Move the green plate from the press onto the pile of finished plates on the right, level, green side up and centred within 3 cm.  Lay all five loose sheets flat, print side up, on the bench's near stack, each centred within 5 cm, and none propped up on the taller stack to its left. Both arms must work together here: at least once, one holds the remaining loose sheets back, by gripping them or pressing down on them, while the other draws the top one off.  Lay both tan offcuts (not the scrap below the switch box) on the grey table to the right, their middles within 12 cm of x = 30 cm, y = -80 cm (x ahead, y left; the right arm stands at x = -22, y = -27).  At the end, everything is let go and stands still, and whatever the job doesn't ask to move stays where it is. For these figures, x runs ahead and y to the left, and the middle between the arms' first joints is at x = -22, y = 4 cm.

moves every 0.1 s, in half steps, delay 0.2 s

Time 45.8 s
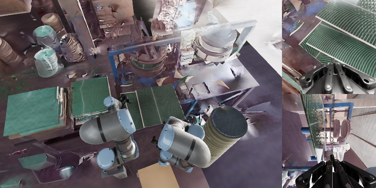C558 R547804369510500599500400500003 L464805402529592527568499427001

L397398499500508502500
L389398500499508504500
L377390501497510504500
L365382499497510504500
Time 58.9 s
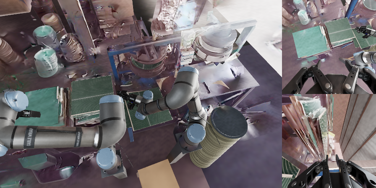C558 R451779424413500549500400500031 L355691334502595531600499495088

R581420411500568502500
R581420411500568500500
R582420409500568500500
R582420409500568500500
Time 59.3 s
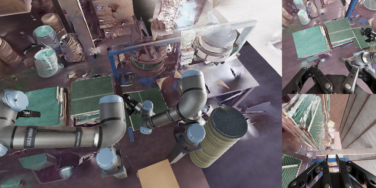C558 R460770413430500572500400500030 L355691334502595531600499495088

R580418408500566500500
R578416408500566502500
R578416408500566502500
R576424422500558502500
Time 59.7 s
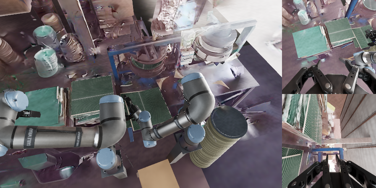C558 R469760403453500588500400500030 L355691334502595531600499495088

R574432436500548500500
R555450455500532500500
R536466473500520500500
R520480485500510500500
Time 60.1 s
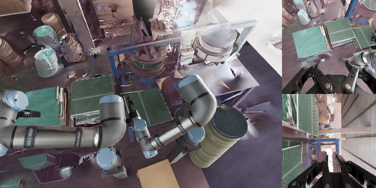C558 R476753395471500596500400500030 L355691334502595531600499495088

R511488492
R505492497
R502494498
R502496500
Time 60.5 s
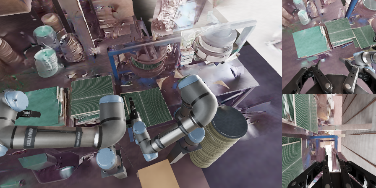C558 R479751394476500597499400500030 L355691334502595531600499495088

hold
hold
hold
hold
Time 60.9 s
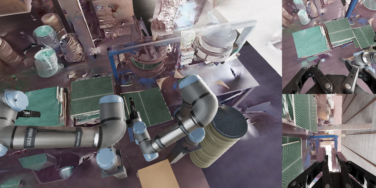C558 R479750393476500597500400500030 L355691334502595531600499495088

hold
R501512494500502500500
R510542475500506500500
R525588449500514500500
R548640420500520500500
R577686396500528500500
R610720380500534498500
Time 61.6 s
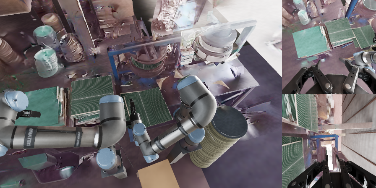C558 R481757390479500598500400500030 L355691334502595531600499495088

R596678405500528498500
R621686404500530498500
R644688409500530498500
R619648430500524498500
